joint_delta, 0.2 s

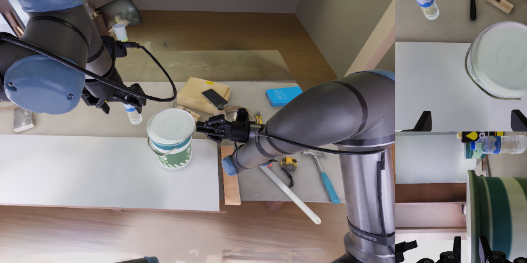R joints -67 -130 -118 69 148 91, 481 4 232, 18 98 0, 0 0 -100, 23. L joints -82 -66 -105 -83 89 8, 402 217 384, 29 0 -96, 0 -100 0, 88. Camera -1 3 746, 67 1 -75, 0 -100 -1

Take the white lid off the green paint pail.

R512500505491490496499
